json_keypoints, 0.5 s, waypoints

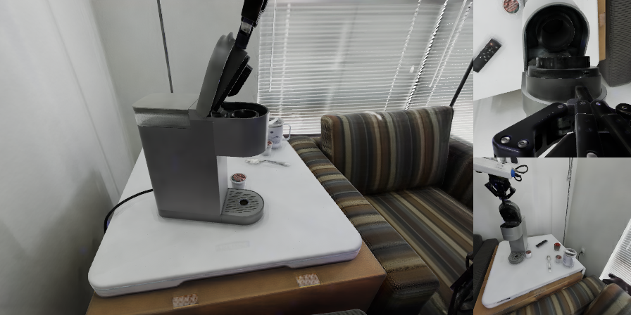R 651 162 405, 17 34 -92, -67 73 14, 0. Camera 323 472 432, 64 -57 -51, -67 -74 -1
{"arm": {"points": [629.8, 121.2, 515.9, 657.5, 154.8, 403.6, 644.1, 169.4, 406.5]}}

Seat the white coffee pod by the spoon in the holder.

{"arm": {"points": [577.1, 84.2, 520.5, 624.0, 117.4, 414.7, 610.6, 132.5, 415.4]}}
